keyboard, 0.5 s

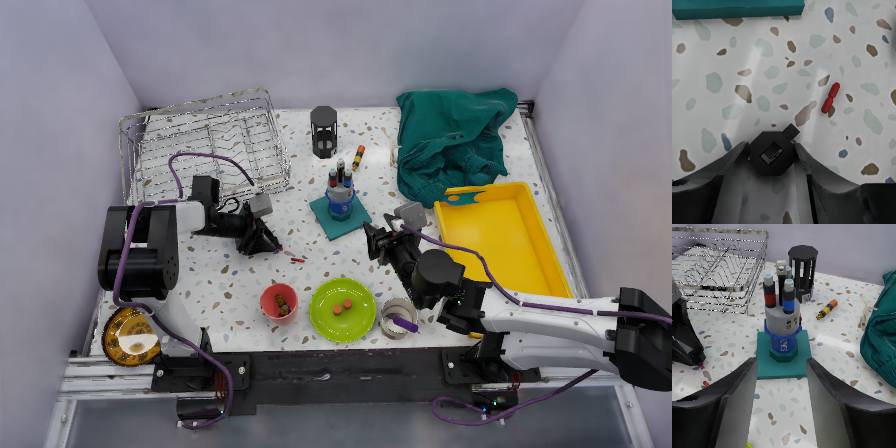R 75 729 418, -41 1 91, 91 0 41, 40. L -163 936 478, 83 53 16, 28 -16 -95, 34. Camera 961, 0 87 49, 100 0 0

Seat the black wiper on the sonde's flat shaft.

L> d15 r97 w20 k8 q9 j12 x34
